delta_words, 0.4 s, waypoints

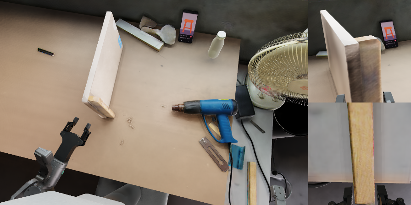R 424 972 -191, 2 99 13, 99 0 -15, 29. L -283 665 142, 43 0 90, 90 0 -43, 44. Camera 1057, -4 95 31, 100 4 0

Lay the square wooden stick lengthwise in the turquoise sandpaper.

R right 1 near 20 tipnear 1 close 1 L right 0 open 1
